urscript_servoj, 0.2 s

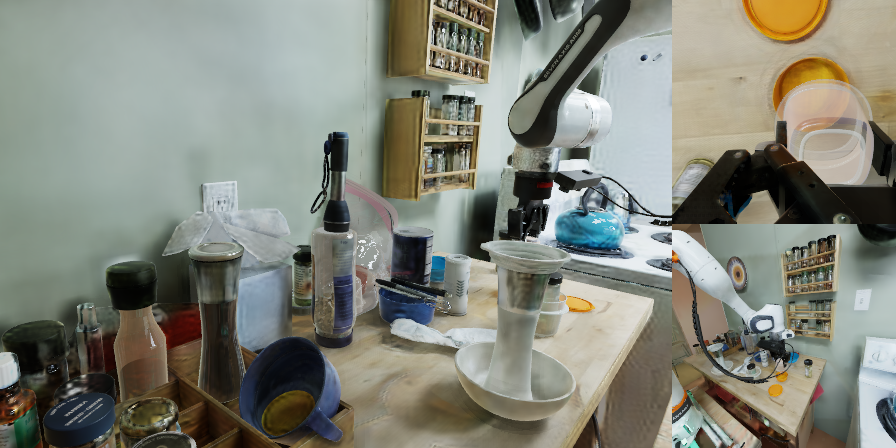R joints -6 4 -20 -140 5 145 -26, 437 -214 103, 2 0 -100, 7 100 0, 56. Camera 110 716 339, 68 -71 -21, -72 -69 2
servoj([-0.1039, 0.0721, -0.3462, -2.4469, 0.0798, 2.5346, -0.4495])
rq_move(92)

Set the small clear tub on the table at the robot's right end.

servoj([-0.0964, 0.0267, -0.3505, -2.4672, 0.0308, 2.4963, -0.3922])
rq_move(208)
